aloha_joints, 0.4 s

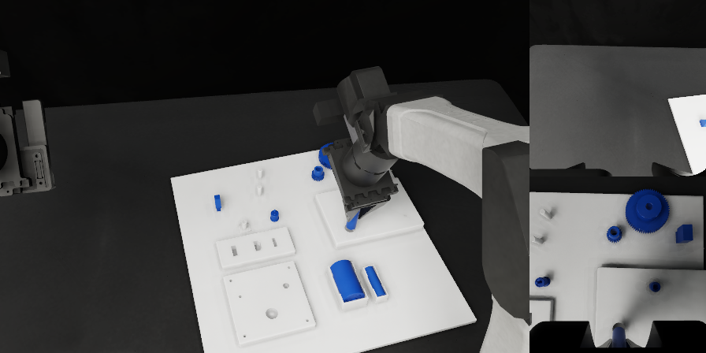R joints 9 100 71 -38 -1 0, 360 -194 60, 39 7 -92, 16 -99 -1, 13. L joints 1 73 72 -40 1 -1, 342 251 218, 74 -1 -67, 1 -100 2, 74. Camera -126 4 706, 67 -8 -74, -13 -99 0
[0.011, 1.275, 1.250, -0.703, 0.015, -0.010, 1.00, 0.149, 1.742, 1.237, -0.660, -0.009, -0.007, 0.18]

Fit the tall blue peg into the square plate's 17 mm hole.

[0.011, 1.275, 1.250, -0.703, 0.015, -0.010, 1.00, 0.150, 1.739, 1.239, -0.649, -0.009, -0.007, 0.00]
